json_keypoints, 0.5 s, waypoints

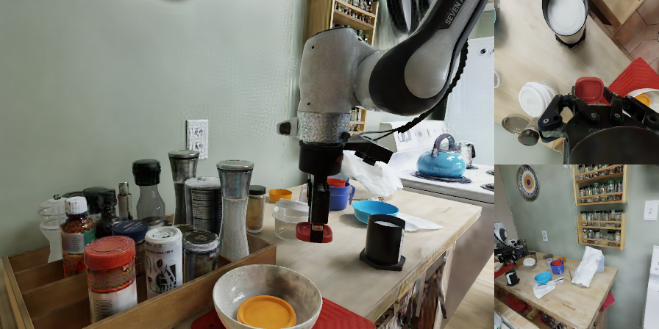R 344 336 72, 1 -2 -100, -64 77 -2, 69. Camera 42 780 292, 73 -66 -19, -66 -75 3
{"arm": {"points": [343.2, 337.7, 192.0, 372.7, 301.4, 72.9, 316.1, 370.2, 71.2]}}

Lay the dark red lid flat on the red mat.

{"arm": {"points": [349.7, 351.7, 148.0, 364.6, 332.0, 28.1, 333.8, 370.1, 28.0]}}
